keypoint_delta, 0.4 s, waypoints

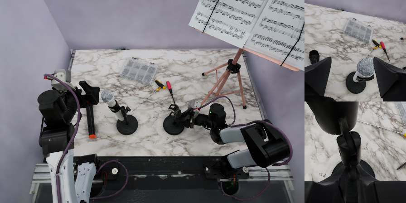R 124 868 403, -94 15 30, 30 -1 95, 16. L -243 625 409, 15 22 96, 95 -31 -8, 76. Camera 963, 0 87 50, 100 0 0

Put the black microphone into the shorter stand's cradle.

R501503499506505516497506486 L458512567447622475457601410
